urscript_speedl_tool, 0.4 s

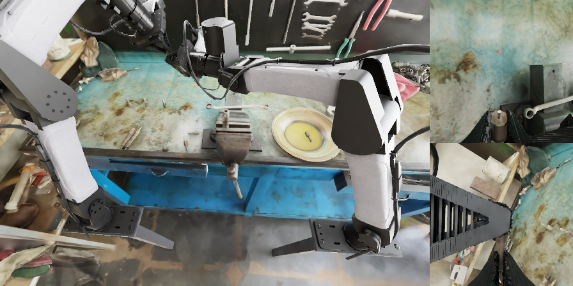R -141 293 500, -85 16 49, 37 85 36, 6. L -150 277 530, 36 86 36, 93 -33 -13, 13. Camera 563, -2 83 56, 100 3 0

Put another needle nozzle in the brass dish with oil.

speedl(in_tool([-0.001, -0.001, 0.000, 0.00, -0.01, -0.01]), a=5) # right
rq_move(255) # right
speedl(in_tool([0.000, 0.001, 0.000, 0.00, 0.00, 0.01]), a=5) # left
rq_move(140) # left
